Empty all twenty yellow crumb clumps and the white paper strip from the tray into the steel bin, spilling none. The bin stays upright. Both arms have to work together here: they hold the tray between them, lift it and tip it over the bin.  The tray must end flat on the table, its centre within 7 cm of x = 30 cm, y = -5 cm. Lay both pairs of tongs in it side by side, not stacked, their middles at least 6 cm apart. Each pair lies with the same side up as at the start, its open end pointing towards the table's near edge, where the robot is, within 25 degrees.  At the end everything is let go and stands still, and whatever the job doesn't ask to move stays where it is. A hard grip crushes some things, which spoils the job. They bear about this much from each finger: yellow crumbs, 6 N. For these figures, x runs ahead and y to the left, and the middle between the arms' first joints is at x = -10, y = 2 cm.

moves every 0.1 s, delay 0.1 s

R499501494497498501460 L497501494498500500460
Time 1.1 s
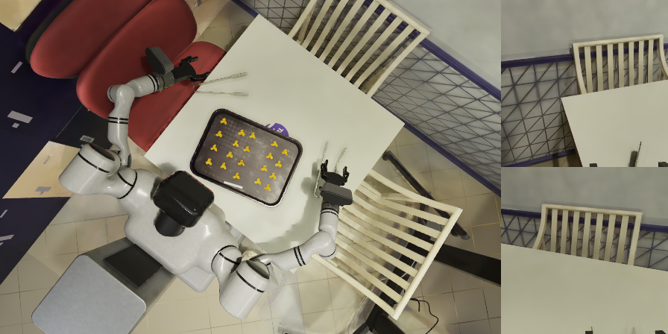C586 R584775274528557577594500467067e515738188 L459775367566556550560501420066e397737273

R498502487494496502460 L494503488496500500460
R498503477490493502473 L489506477492499499469
R497504470487491502492e533485474 L486508470489499499488e475494488
R500502479491494501500e525487478 L489506479492500499500e473493493
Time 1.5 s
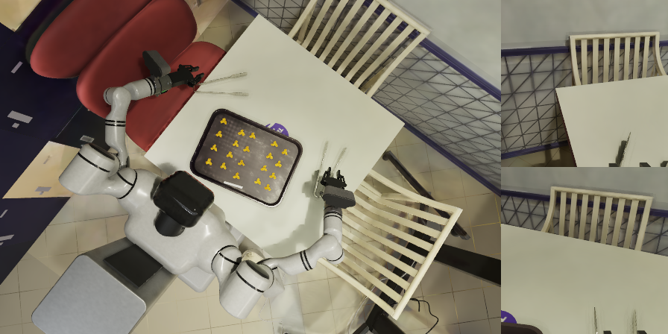C586 R582776266518567572597500476028e521735184 L457777357567560544561490421022e394737270

R501504477490494502500 L485506481493500500500
R496506472487492504500 L485507474490499499500
R499502480490494501500 L490506479493500500500
R498503481490493502500 L490505479493499500500e482493492
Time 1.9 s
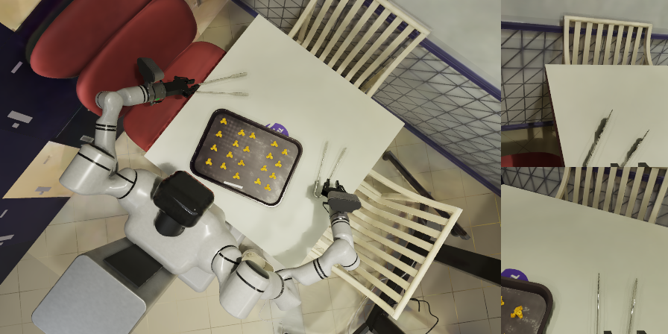C586 R581778257510578562599500484028e531729178 L451779349567564538561482423022e387735267

R495506476487491503500 L489506471489499499500e477490490
R499503482491494501500 L487506480492499500500
R498503483491493502500 L489506480493500500500
R495506477487491504500 L489507471489500499500
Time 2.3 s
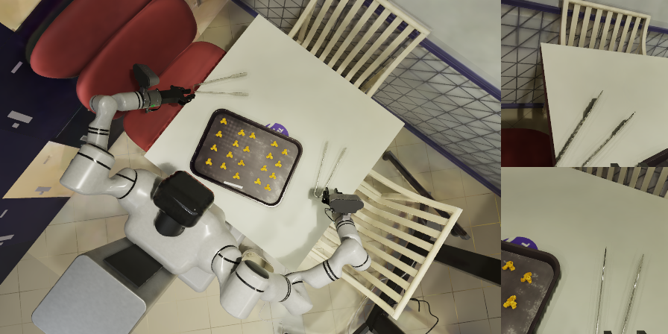C586 R579781249500586550600503495028e538725178 L448781340568567530561472426022e381732263

R499502484491494502500 L491506478492499499500
R498503484491494502500 L491505479492499499500e487492493
R494507477487491503500 L490506471488500499500e485491493
R498503485491493502500 L490505481492500500500
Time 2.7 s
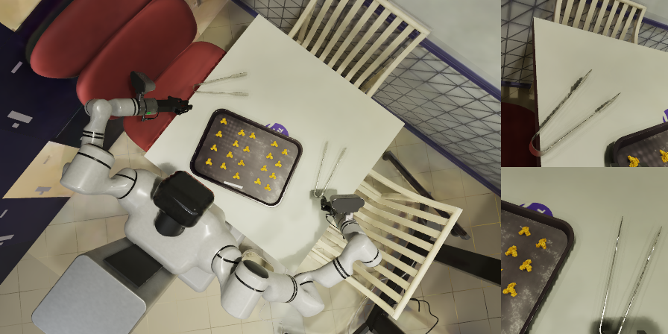C586 R577783240492593535600507505028e545720179 L444784328569570520561460432022e378730260

R499503485490494502500 L492506479492499499500
R495507479486491503500 L490507471488499499500
R495507477485489503500 L489509466486499499500
R496507478485490503500 L490508467486499498500
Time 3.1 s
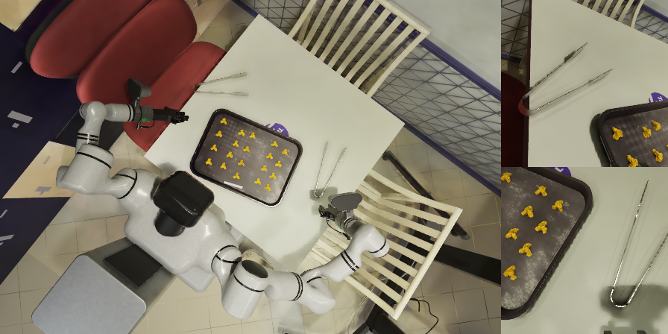C586 R575786232484597517598513515028e551715184 L441786318570571510561449439022e375728258

R495507479485490504500 L490509466486499498500
R495508480485490504500 L491508467486500499500
R495508482485490503500 L493508468486500499500e493494497
R494508483484489503500 L493508470486499499500
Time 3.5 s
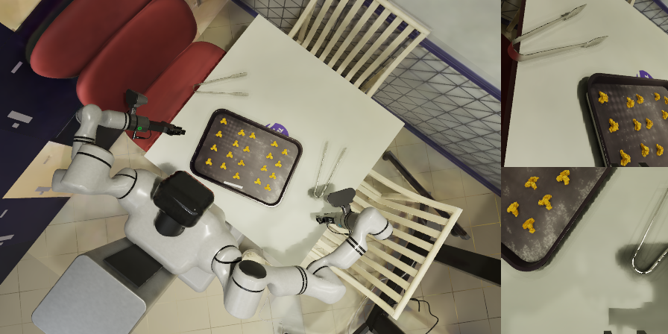C586 R573790223478597492594523525028e555711193 L438789304572570496559436451022e374727255

R493509485485489504500 L493507470486499499500
R493508488487491504500 L495506473488499499500
R495505493491494502500 L497504482492499499500
R496505495493495502500 L498504486493500499500
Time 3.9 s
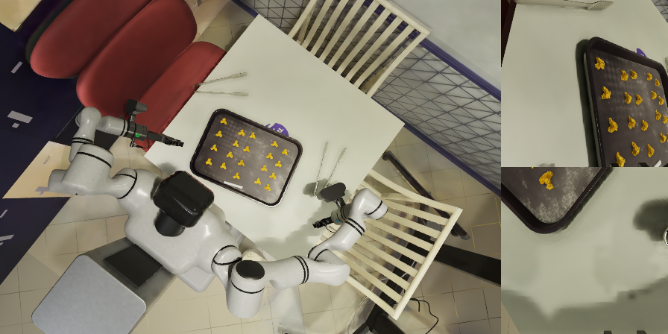C586 R570793217476593471589533531028e556710203 L436792294573567486559428463022e372726255

R496505494493495502500 L499503486493500499500
R497505496494495501500 L499502487494500499500
R497504498495496501500 L499502489495500499500
R498503498496497501500 L499502491496500500500
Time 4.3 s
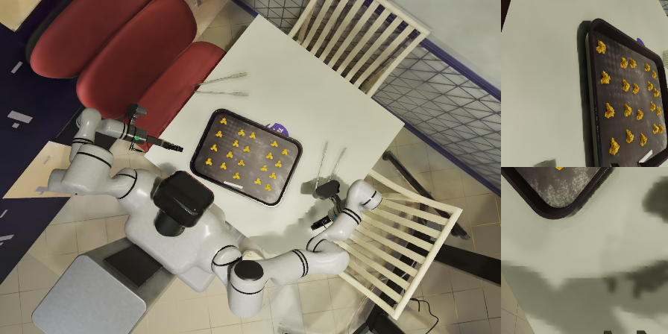C586 R569795214476588460586538534028e555710209 L436793288574565480558424470022e372726255

R499502499497498501500 L500501495
R499502498497498501500 L499501495497500500500
R499503498497497501500 L499502493496500500500
R498503498497497501500 L500502492496500499500
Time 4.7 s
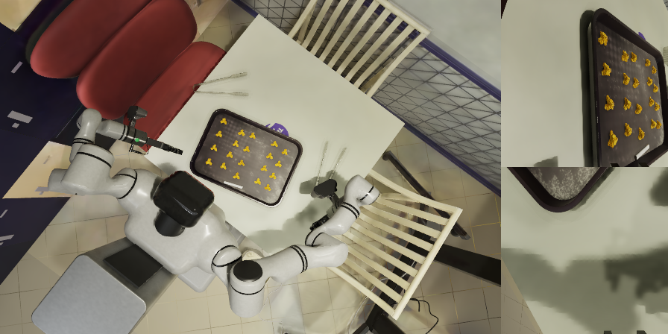C586 R568796213476586455584542534028e554709214 L435794286574564477558423474022e372726255

R498503499497497500500 L500501494497500499500
L500500497
hold
hold
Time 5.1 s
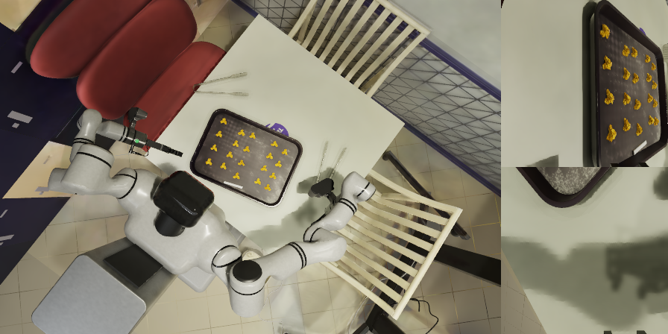C586 R568796212477585453583542535028e553709216 L435794285574563476558422475022e373726256

hold
L503505499499500499500
L505511498499500497500
L509518498498500495500
L513522498497499493500
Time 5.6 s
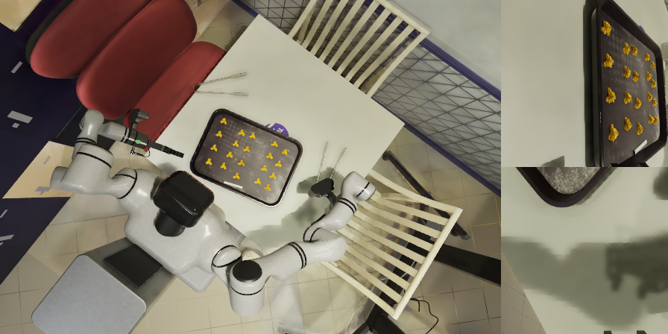C586 R568796212477585453583542535028e553709216 L437800284577558474553419477022e375728259

L516520498497500493500
L515516497497500494500
L513512499498500495500
L511509499
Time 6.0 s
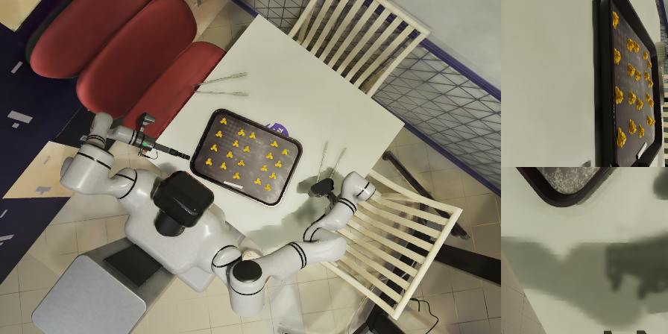C586 R568796212477585453583542535028e553709216 L442806282581551472547414480022e379731264

L509507500
L507506498
L506505498
L506505499
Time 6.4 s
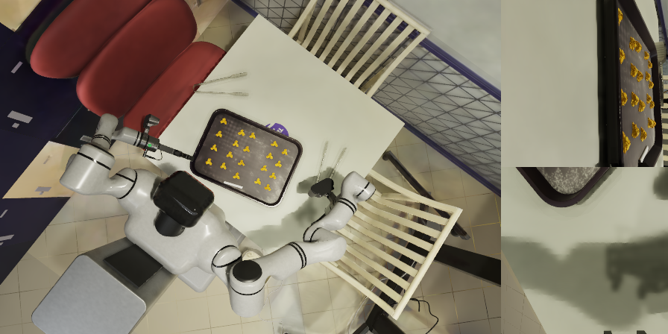C586 R568796212477585453583542535028e553709216 L445808282582550472546414480022e381732266

L505505499
L505505498
L505504498
L503502499e498499504
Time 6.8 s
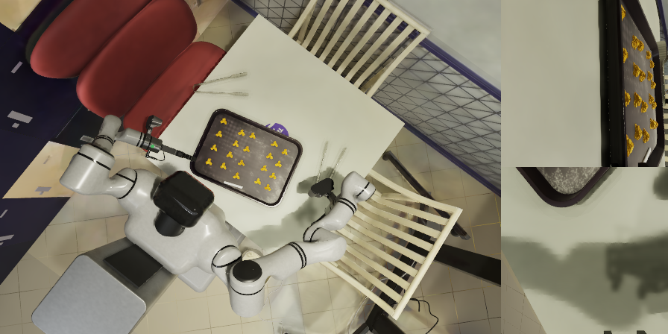C586 R568796212477585453583542535028e553709216 L447810281582550472546414480022e382733266

Le497498504
L499500502
hold
hold
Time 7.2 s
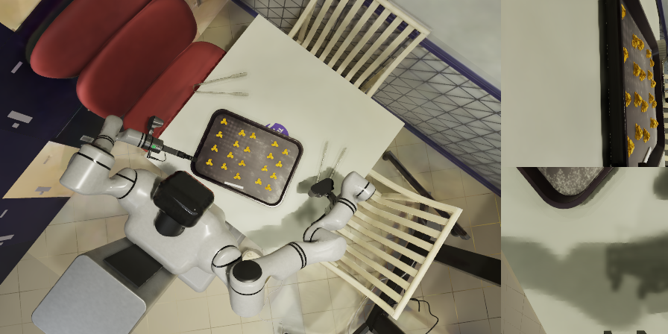C586 R568796212477585453583542535028e553709216 L448810281582550472546414480022e382732266

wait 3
L499500500500500499478
L500500500500500499478
L501500500500500500490
L501499500500500500495
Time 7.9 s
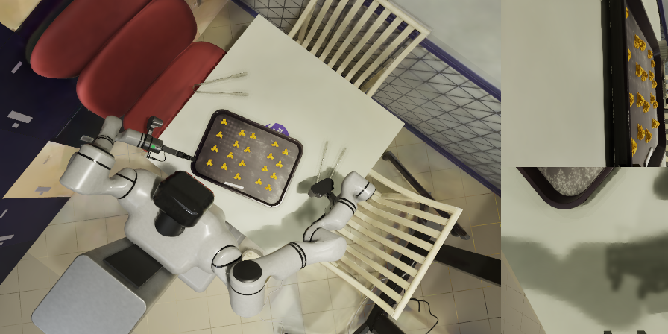C586 R568796212477585453583542535028e553709216 L447810281582550472546414480006e382732266

L500500500500500499495
L500500500500500499495
L501499498500502500495
L502498495500504500495
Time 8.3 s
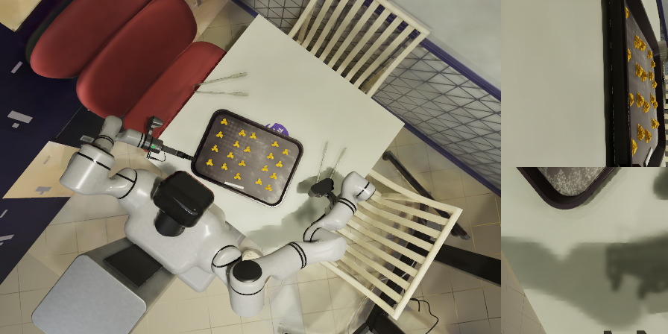C586 R568796212477585453583542535028e553709216 L448810281582550472546414480006e382732267

L503499488500508500495
L504499484500511500495
L507499482500513500494
L509500482500514500494
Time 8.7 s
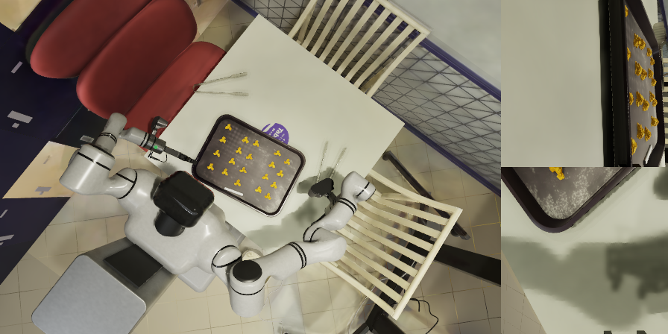C586 R568796212477585453583542535028e553709216 L449810276577550461543414474006e383733269

L511500481500514499494
L513499481499513499494
L515499480499513500494
L517500480500514500494
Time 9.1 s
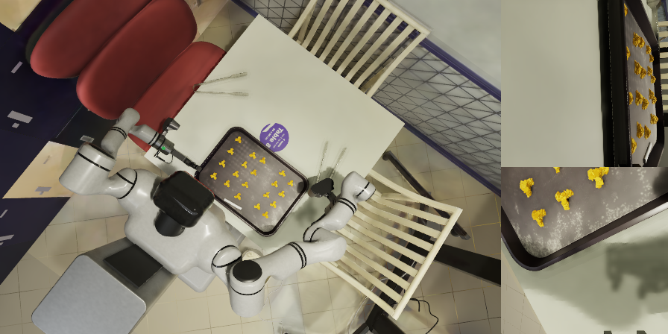C586 R568796212477585453583542535028e553709216 L454810269569550447538414467006e387734274

L520500480500514499494
L522500480500514499494e517502516
L525500480500514500494e519502517
L526499481500513500494
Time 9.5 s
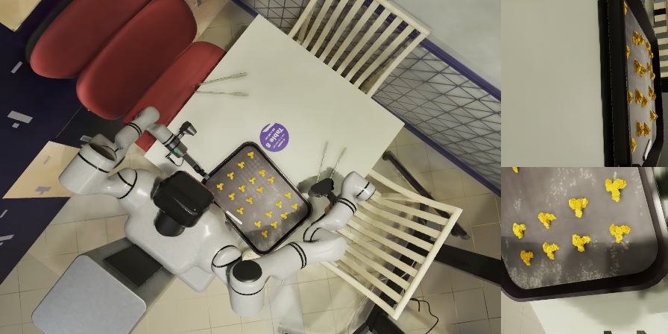C586 R568796212477585453583542535028e553709216 L463810260557550434530413460006e395735280

L526500483501512499494
L523500483500511499494
L519500486500509500494
L516500489500507500494
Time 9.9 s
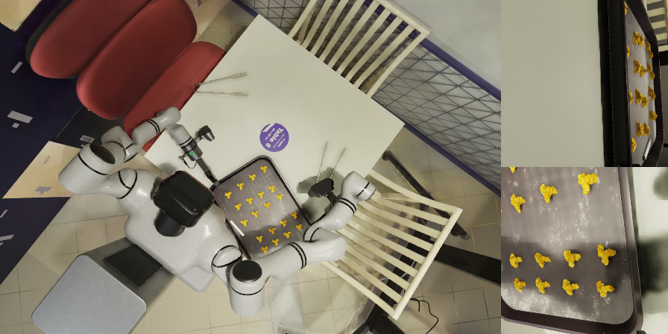C586 R568796212477585453583542535028e553709216 L473810254547550427524413456006e405736285

L513501491500506500494
L510501493500505500494e513496511
L508501494500504499494e509496510
L506501498
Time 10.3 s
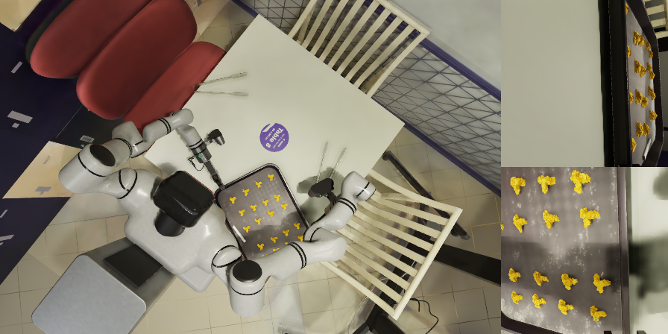C586 R568796212477585453583542535028e553709216 L477810251542549424520413455006e412735288

L504501499501501500495
L504501497500502500495
L505501496500503500495
L506500496
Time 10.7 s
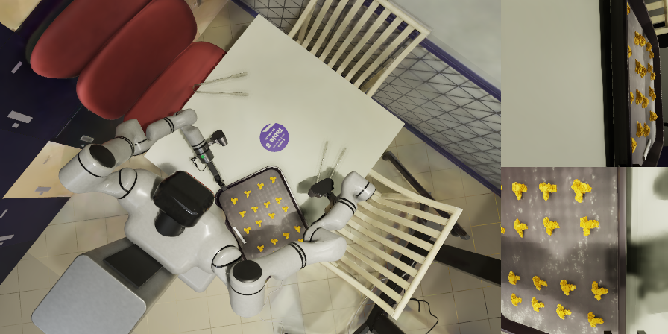C586 R568796212477585453583542535028e553709216 L479810250540550423519413454006e414734289

L505500497
L502501498
Le502497505
Le501497506
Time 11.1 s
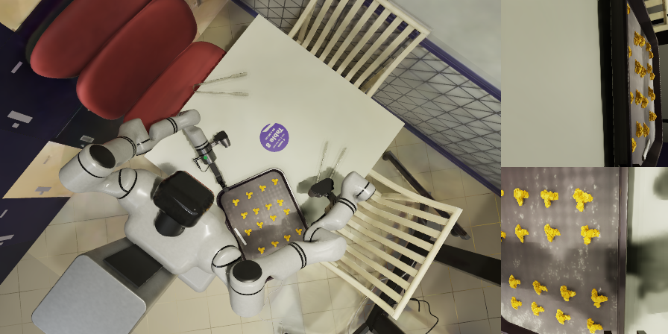C586 R568796212477585453583542535028e553709216 L480810249539549423518413454006e416734289

L499501502
L499501502
L499501502
hold
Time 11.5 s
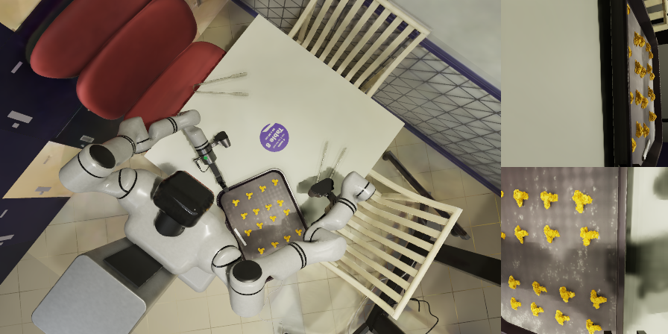C586 R568796212477585453583542535028e553709216 L480810249539549423519413454006e416734290

hold
hold
hold
R500506498
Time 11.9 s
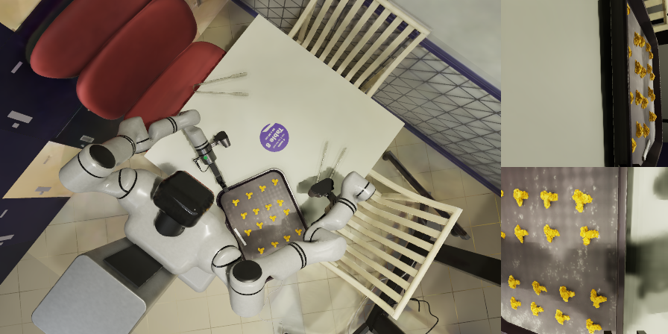C586 R568796212477585453583542535028e553710216 L480810249539549423519413454006e416734291

R499512495
R497518492500499499500
R496521489500498499500
R496519489
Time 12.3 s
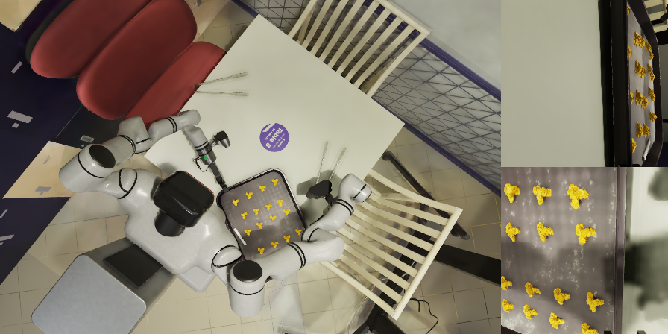C586 R567803210479586453583541537028e552712215 L480810249539550423519413454006e416734291

R497515492
R497512493
R497510494
R498508495
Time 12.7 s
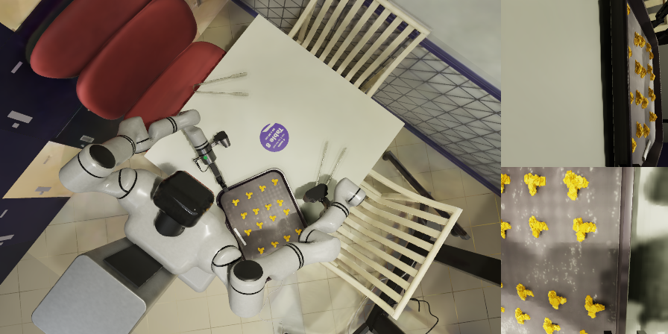C586 R566808207479586453583541537028e550714214 L480810249539550423519413454006e416734291

R498507496
R499504497e499504494
R498504496e499504494
R498506496e499504494
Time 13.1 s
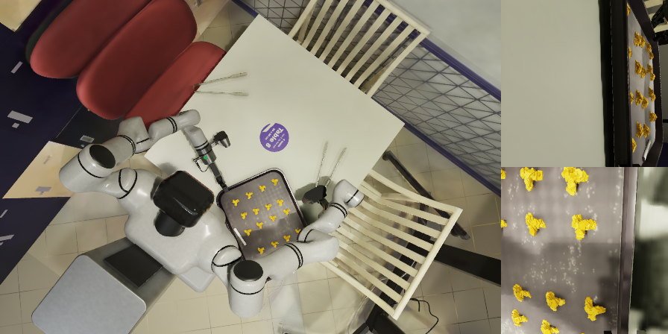C586 R566810206479586453583541537028e550715214 L480810249539550423519413454006e416734291

R498507496
R498503498e499503495
Re500502494
hold
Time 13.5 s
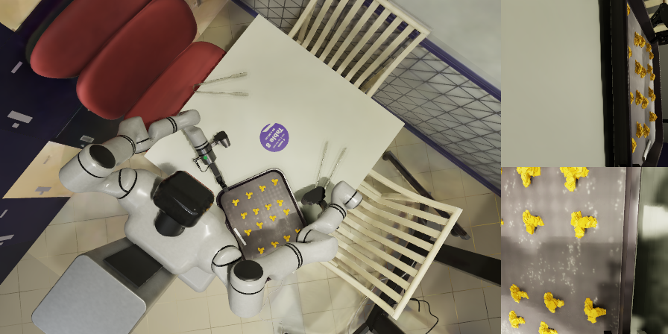C586 R566812205479586453583541538028e549716214 L480810249539550423519413454006e416734291

hold
hold
hold
R500500499500500500473
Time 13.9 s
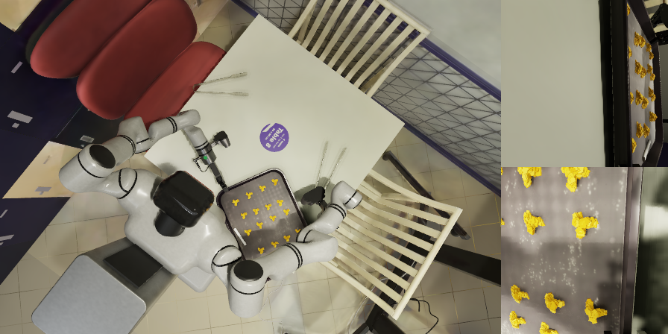C586 R566812205479586453583541537028e549716213 L480810249539550423519413454006e416734291

R500500500501499500473
R500500500500500500485
R501501499500500500494
R502500501500499499493
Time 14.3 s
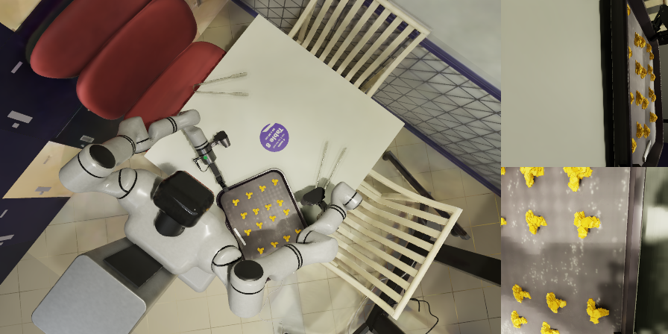C586 R565812205478585453583542537008e549716213 L480810249540550423519413454006e416734291

R502500501501499499493
hold
hold
hold
